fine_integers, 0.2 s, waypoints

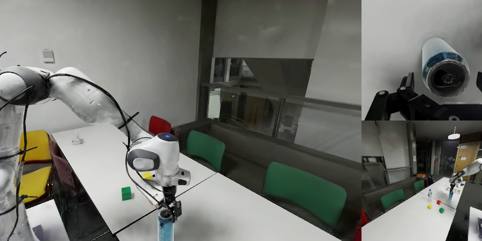R 463 -305 157, 0 1 -100, 0 100 1, 88. Camera 94 -772 751, 64 70 -31, 74 -67 3
46306,-30502,15689,53,-31400,-92,8760

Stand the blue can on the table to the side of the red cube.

45972,-30430,14180,135,-31405,-83,8760
